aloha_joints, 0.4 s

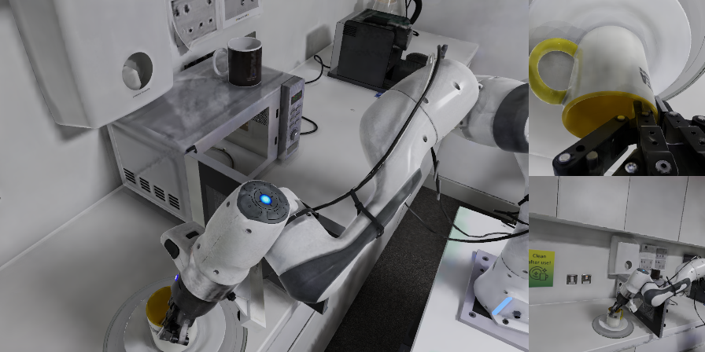R joints 22 36 33 -88 -41 143 38, 545 599 98, 38 28 -88, -57 82 1, 9. Camera 230 820 745, 39 -66 -65, -85 -52 2
[0.387, 0.633, 0.577, -1.528, -0.711, 2.496, 0.664, 0.10]

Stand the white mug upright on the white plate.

[0.390, 0.636, 0.579, -1.520, -0.711, 2.481, 0.662, 0.39]
